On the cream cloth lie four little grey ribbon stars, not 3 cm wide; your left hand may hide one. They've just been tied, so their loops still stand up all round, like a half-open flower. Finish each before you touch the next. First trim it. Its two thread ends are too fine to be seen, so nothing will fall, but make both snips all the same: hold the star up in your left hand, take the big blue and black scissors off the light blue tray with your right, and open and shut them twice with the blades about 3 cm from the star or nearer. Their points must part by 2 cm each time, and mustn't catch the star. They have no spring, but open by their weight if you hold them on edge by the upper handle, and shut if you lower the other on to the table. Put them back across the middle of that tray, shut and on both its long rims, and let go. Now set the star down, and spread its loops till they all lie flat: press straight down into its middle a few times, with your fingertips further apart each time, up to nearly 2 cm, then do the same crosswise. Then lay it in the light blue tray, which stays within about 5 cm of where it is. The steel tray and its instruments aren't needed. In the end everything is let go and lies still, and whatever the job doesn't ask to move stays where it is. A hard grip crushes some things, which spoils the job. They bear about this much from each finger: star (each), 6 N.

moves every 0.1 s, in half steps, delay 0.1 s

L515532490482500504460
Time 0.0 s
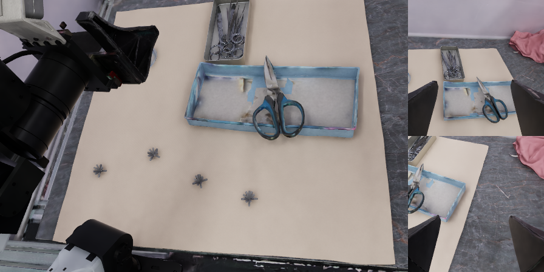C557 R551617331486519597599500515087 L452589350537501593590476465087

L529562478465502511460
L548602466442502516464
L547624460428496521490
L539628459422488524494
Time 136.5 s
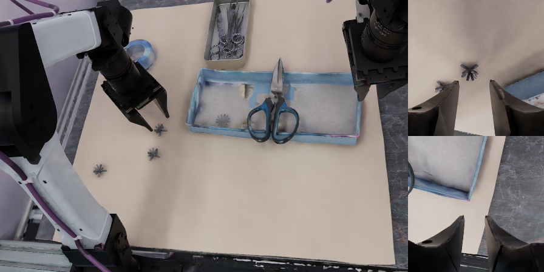C557 R532645349493595531600506502028 L434669365499600503580499560036

hold
hold
hold
hold
hold
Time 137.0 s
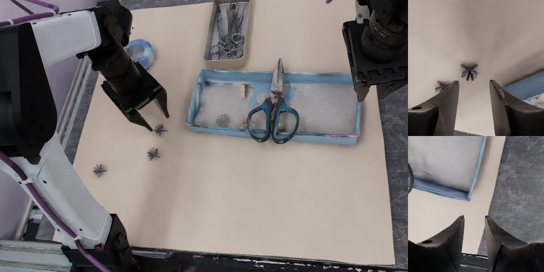C557 R532646349494595531600506502028 L434669365499600503580499560036

hold
hold
L500500500500500500470
L500500500500500500470
L500508498498500500479
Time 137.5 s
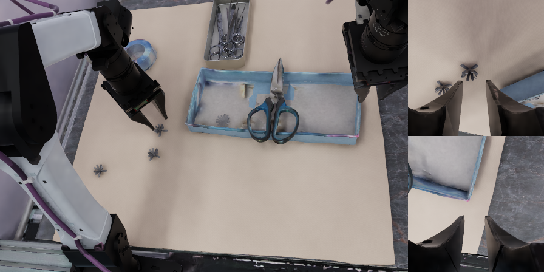C557 R532646349494595530600506502028 L434669365499600503580499560027

L499514496494500501500
L499520492492500501500
L499526490490500501500
L499530490488500502500
L500532488488500502500
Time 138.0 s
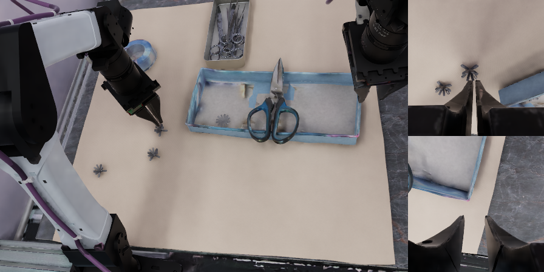C557 R532646349494595530600506502028 L434669365499600503580499560002

L500530488488500502500
L501526490490500501500
L501524490490500501500
L501522492492500501500
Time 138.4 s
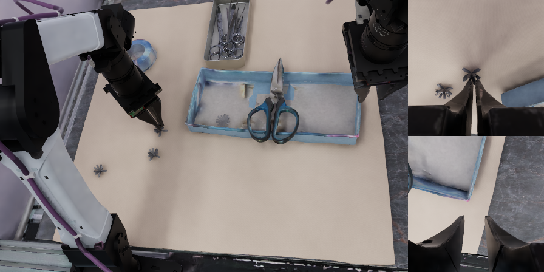C557 R532646349494595530600506502028 L434671364499600499580501560002

L501520492492500501500
L501520494494500501500
L501518494494500501500
L501520492494500501500
L499518492494500501500
L499512494
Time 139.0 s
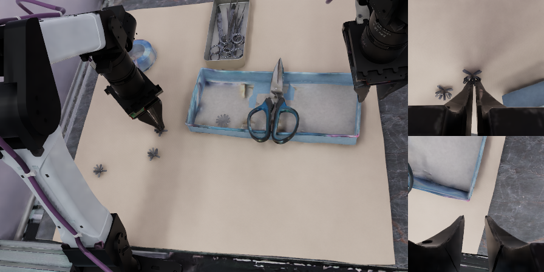C557 R532646349494595531600506502028 L434672364499600498580502560002

L498508496
L499506496
L498506496
L498506496
L499476508510500501500
L500448518522500499500
L501428524530500498500
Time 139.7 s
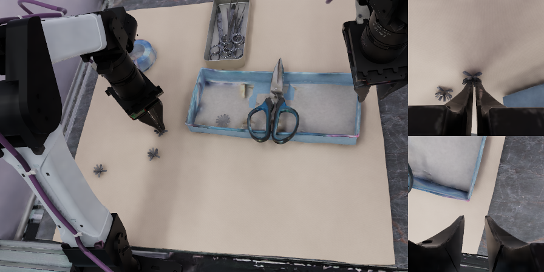C557 R532646349494595531600506502028 L434673364499600497580502560002

L500408530536500499500
L500420530530500498500
L501446522520500499500
L499492508502500500507
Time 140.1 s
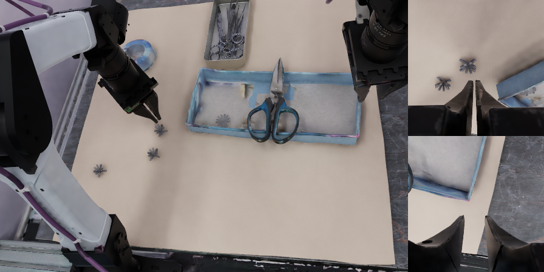C557 R532646349494595531600506502028 L434665365500600508580495560002

L500522500490500501507
L499536494486500502506
L499540492484500502500
L498524498490500501500
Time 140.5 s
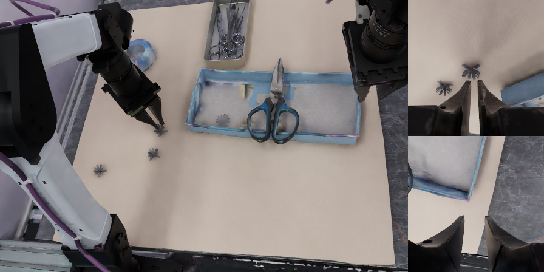C557 R532646349494595531600506502028 L434671364500600500580500560007

L498512502494500501500
L499504504
L501504504
L501504504
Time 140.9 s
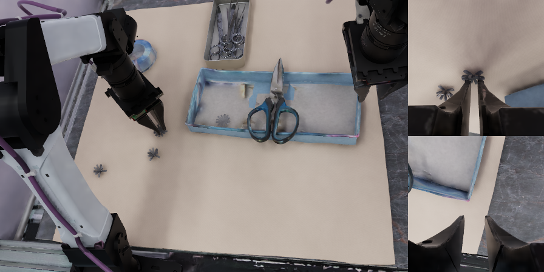C557 R532646349494595531600506502028 L434673363499600497580502560007

L501504504
L499504504
L499504504
L499504504
L501504504
L500470516512500500500
L502438528526500499500
L500424532530500498500
L500414534536500499500
L500456518518500500512
L500504500498500500512
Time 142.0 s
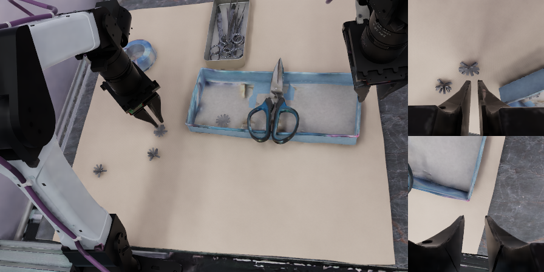C557 R532646349494595531600506502028 L434667365500600505580497560009

L499522494492500501508
L499516496494500501500
L499496504
L500482512508500501500
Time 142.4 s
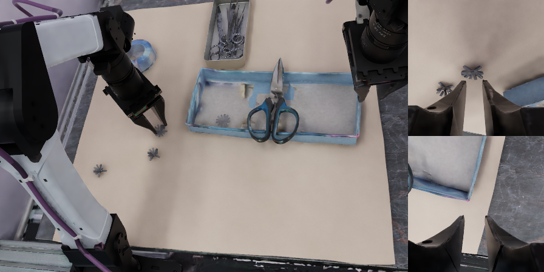C557 R532646349494595531600506502028 L434671363500600500580500560018

L500482514508500501500
L500482514508500501500
L498482512508500501500
L498482512506500501500
L500482512506500501500
L500484512506500499500
L499486510
L499490508
